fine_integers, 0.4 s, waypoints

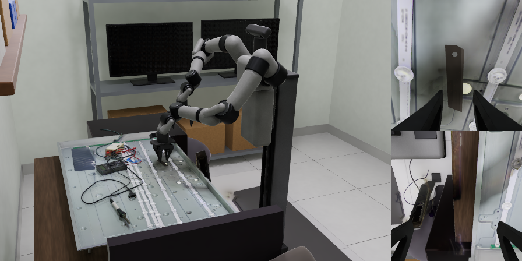R 300 -190 162, -1 -1 -100, 100 -3 -1, 89. L 443 -36 63, 0 1 -100, -98 -18 0, 32. Camera 912 1701 859, -32 -88 -34, -94 34 0
29955,-18980,16187,-22476,-21920,276,8922,44323,-3642,6307,-24096,20098,123,3217

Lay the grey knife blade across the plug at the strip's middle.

29955,-18980,16187,-22477,-21920,276,8922,44495,-3877,4817,-24018,20084,-106,3276
